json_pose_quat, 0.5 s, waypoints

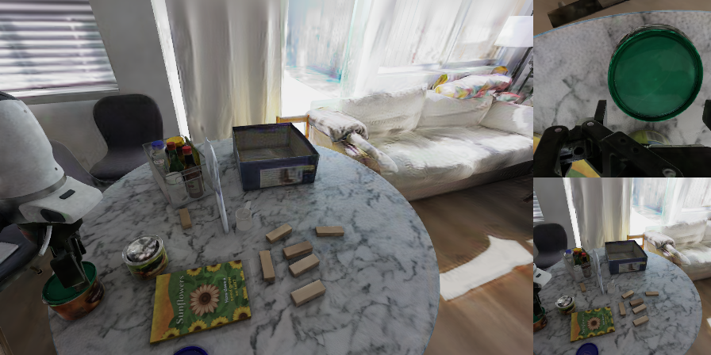R 311 -10 83, -6 1 -100, 32 95 -1, 88. Camera 296 -466 504, 67 47 -57, 57 -82 1
{"arm": {"position": [0.311, -0.010, 0.083], "rotation": [0.031, -0.160, -0.987, -0.002], "gripper": 0.088}}

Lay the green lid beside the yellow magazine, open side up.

{"arm": {"position": [0.307, -0.009, 0.070], "rotation": [0.037, -0.151, -0.988, -0.005]}}
